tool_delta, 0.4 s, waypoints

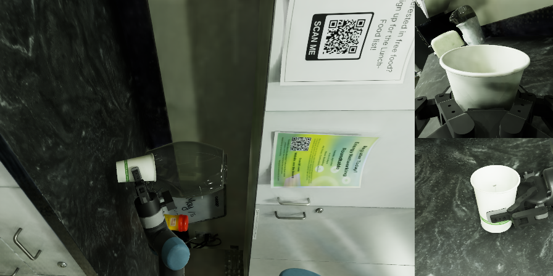R 750 289 -117, -25 21 94, 91 39 15, 72. Camera 369, 100 9 -4, 9 -100 0

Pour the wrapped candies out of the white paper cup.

R502506501500500540499
